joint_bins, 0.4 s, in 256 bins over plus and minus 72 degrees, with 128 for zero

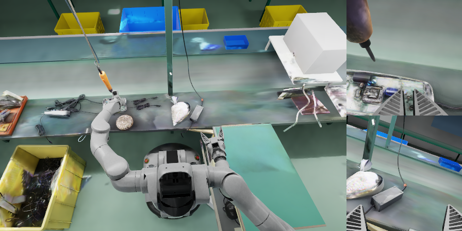R joints -166 -39 21 -167 22 -23 -30, 363 -261 189, 93 -1 -36, 11 -94 31, 119. L joints 8 41 111 -48 -115 16 15, 789 422 -2, 68 13 -72, 19 -98 0, 13. Camera -179 12 1275, 53 -2 -85, -5 -100 0

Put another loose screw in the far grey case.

128 128 128 128 128 128 128 253 128 128 128 129 128 129 126 28
